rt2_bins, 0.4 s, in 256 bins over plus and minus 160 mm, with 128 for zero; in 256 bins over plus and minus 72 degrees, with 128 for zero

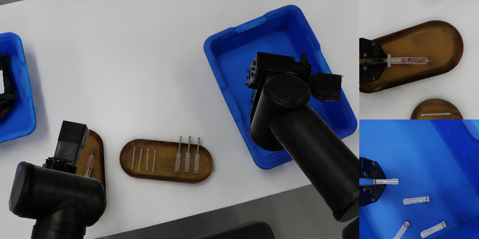R 444 -239 18, 3 -1 -100, -93 38 -3, 8. L 338 196 19, 0 0 -100, -45 -89 0, 7. Camera 255 -4 1021, 18 -5 -98, -25 -97 0

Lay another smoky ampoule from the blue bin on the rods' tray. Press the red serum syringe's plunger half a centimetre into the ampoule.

0 129 128 129 128 128 128 255 128 128 128 128 127 128 255
